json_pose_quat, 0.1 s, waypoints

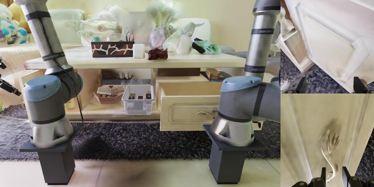R 194 -375 111, 71 57 -41, -50 0 -86, 30. L 317 690 198, 46 -47 -75, -72 -70 0, 76. Camera -570 -3 493, 94 1 -33, 0 -100 -1
{"right": {"position": [0.194, -0.375, 0.111], "rotation": [0.520, -0.689, 0.481, -0.153], "gripper": 0.030}, "left": {"position": [0.317, 0.690, 0.198], "rotation": [0.137, 0.861, -0.364, 0.328], "gripper": 0.076}}

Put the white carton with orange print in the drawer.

{"right": {"rotation": [0.522, -0.689, 0.480, -0.153], "gripper": 0.029}, "left": {"position": [0.320, 0.689, 0.197], "rotation": [0.134, 0.863, -0.361, 0.326]}}
